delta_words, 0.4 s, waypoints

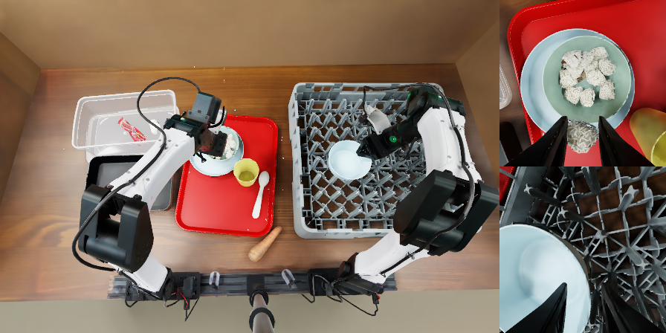R 325 721 323, -33 94 9, 82 24 51, 33. L -111 742 352, 8 94 33, 96 1 -26, 29. Camera 862, 0 94 35, 100 0 0

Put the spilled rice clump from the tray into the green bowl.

R right 0 tipaway 0 open 1 L left 2 down 7 near 6 tipnear 1 close 2
